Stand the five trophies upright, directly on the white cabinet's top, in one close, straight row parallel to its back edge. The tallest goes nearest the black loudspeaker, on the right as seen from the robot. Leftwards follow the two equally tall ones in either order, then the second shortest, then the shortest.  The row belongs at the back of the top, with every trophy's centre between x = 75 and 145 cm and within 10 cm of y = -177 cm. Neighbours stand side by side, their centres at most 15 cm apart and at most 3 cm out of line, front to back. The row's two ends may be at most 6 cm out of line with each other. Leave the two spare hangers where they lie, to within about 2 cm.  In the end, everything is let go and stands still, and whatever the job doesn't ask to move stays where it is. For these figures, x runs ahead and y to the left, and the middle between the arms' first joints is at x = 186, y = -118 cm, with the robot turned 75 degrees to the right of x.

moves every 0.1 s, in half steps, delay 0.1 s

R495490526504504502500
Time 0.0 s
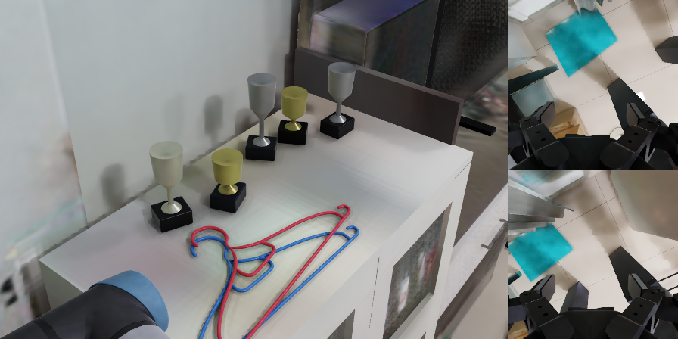C535 R424682351500600498591501541085 L373681238501600500591499541085

R487460595513512507500
R485418695528524514500
R507378786542534518500
R515412707531526511500
R555396733536530510500
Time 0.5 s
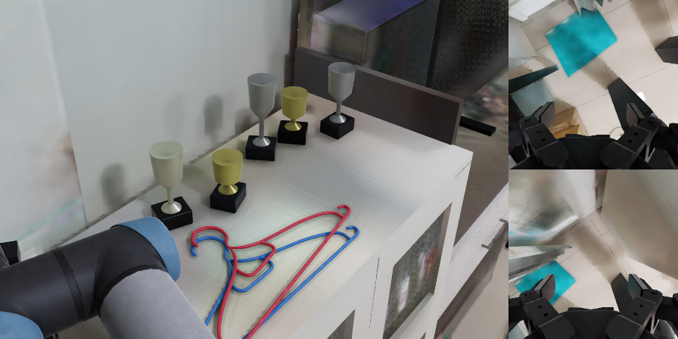C535 R423666386492598517596503527085 L373681238501600500591499541085

R603374769545536506500
R595390737539532505500
R626394711537530499500
R653390697538532496500
R638404671532528496500
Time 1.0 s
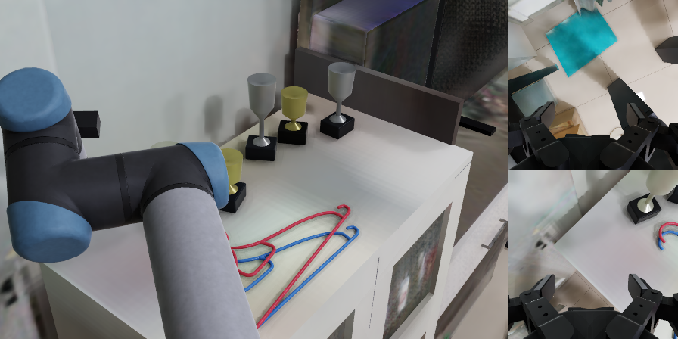C535 R443642436496588547600502504085 L373681238501600500591499541085

R617432614522522496500
R581456569513514497500
R568464556510512497500
R518494514
hold
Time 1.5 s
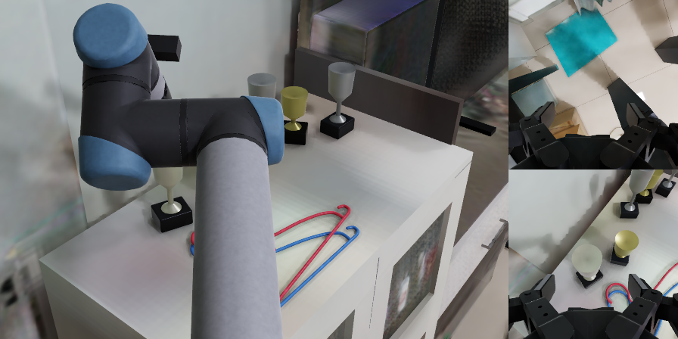C535 R465627460506580560599500490085 L373681238501600500591499541085

hold
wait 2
R499512506500500500493
R500520513500500500493
R501526517500500500493
R499528518
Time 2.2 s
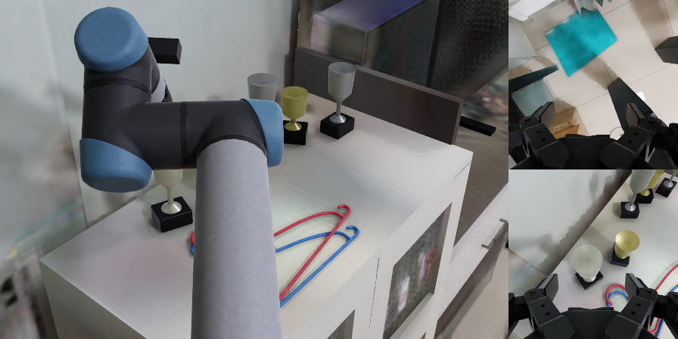C535 R465629461506580560599500490078 L373681238501600500591499541085

R498530517
R498530517
R499530516
R498530517
R498530517
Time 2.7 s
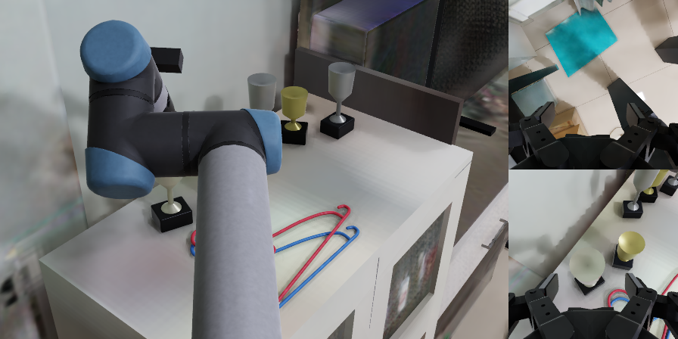C535 R465635465506579560599500490078 L373681238501600500591499541085

R498530517
R498530517
R498530517
R498530517
R498530514
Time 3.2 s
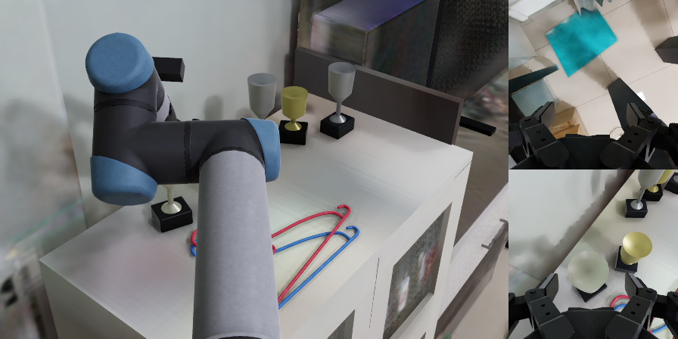C535 R465640469506579560599500490078 L373681238501600500591499541085

R497530515
R498530514
R499522511
R499520508
R499518508
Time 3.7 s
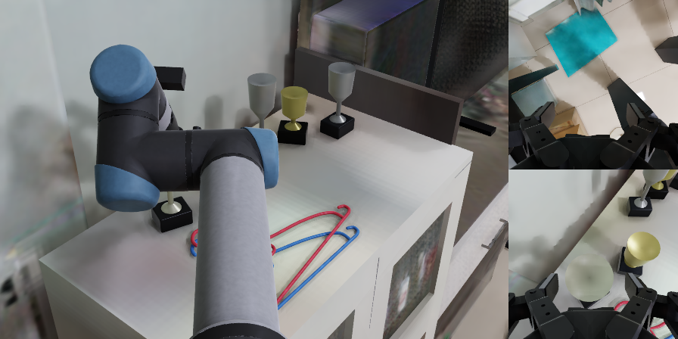C535 R465645473506580560599500490078 L373681238501600500591499541085

R498516507500500500489
R498512504500500500489
R498510501500500500460
R498510501498500501468
R498510501497500500469
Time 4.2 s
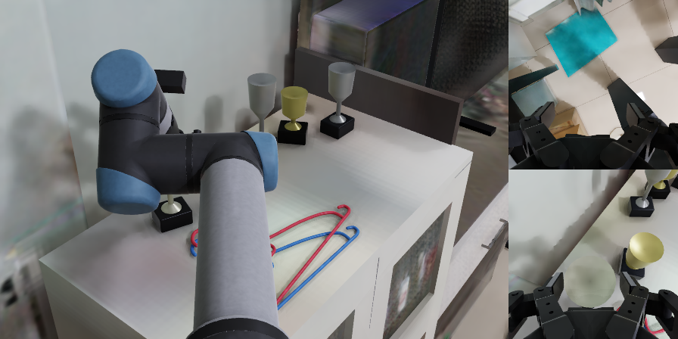C535 R465647474506579561599500490059 L373681238501600500591499541085

R498508501497500500483
R500508500500500500483
R499506498500500500483
R499494498
R499484498
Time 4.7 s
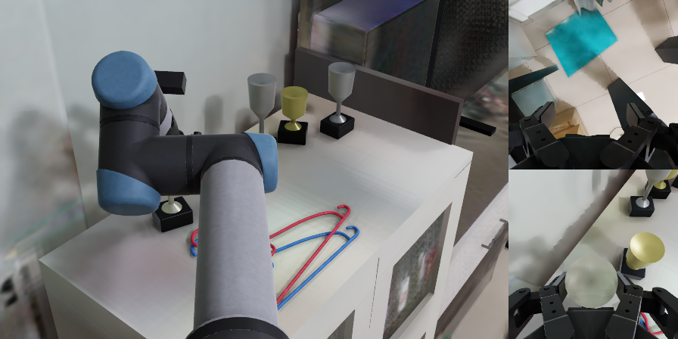C535 R465647474506579561599500490052 L373681238501600500591499541085

R499472498
R499470498
R500468500
R498468501
R498478501
